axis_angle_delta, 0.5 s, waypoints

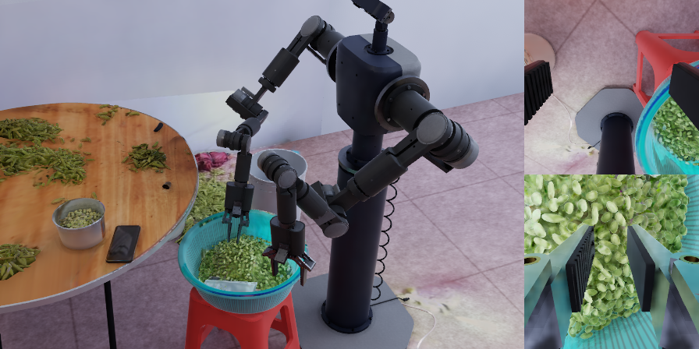R 487 19 -135, 22 19 -96, 91 -41 12, 23. L 453 418 30, -5 2 -100, 66 -75 -5, 75. Camera 919 1472 1157, -29 -77 -56, -94 35 0

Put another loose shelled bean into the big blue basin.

right position: 5.4 -7.5 15.8; rotation: -0.28 0.13 0.95 25.9; gripper: 2.4
left position: 0.0 0.0 0.0; rotation: 0.53 0.41 -0.74 0.1
